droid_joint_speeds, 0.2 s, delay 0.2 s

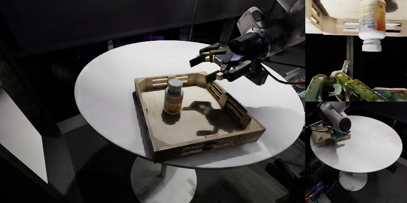R joints 29 26 -26 -130 105 110 -148, 561 222 133, 29 88 -37, -95 32 0, 88. Camera 320 521 324, 65 -42 -64, -53 -85 2

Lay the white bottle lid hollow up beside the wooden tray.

[0.04, 0.26, 0.18, 0.23, 0.25, 0.09, -0.03, 0.00]
